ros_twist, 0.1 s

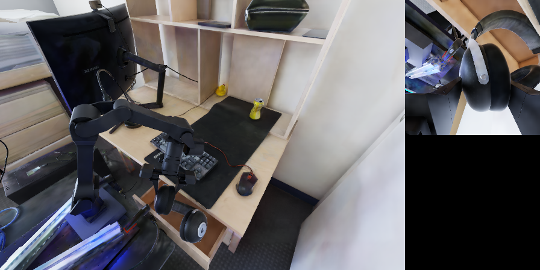R 173 -186 83, -56 -9 -82, 57 -77 -30, 49. Camera -6 -467 618, 63 42 -65, 56 -83 0

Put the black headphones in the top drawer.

twist: {linear: {x: -0.007, y: 0.002, z: 0.005}, angular: {x: -0.02, y: -0.01, z: -0.08}}
gripper: {position: 0.007}
